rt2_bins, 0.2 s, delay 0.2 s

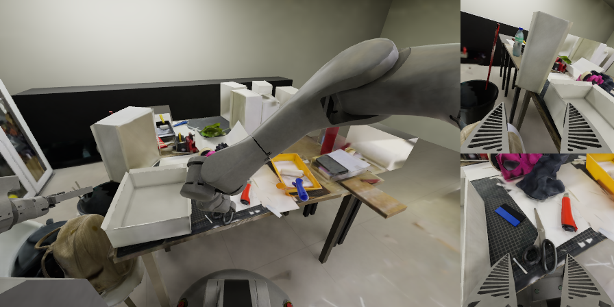R 267 66 64, 54 -7 -84, -12 -99 0, 102. L 262 574 142, 90 -18 -40, -7 -96 27, 113. Base. Camera -235 23 590, 87 1 -50, 1 -100 0

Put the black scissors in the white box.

0 128 127 128 128 128 127 36 128 128 128 128 128 128 13 128 128 128
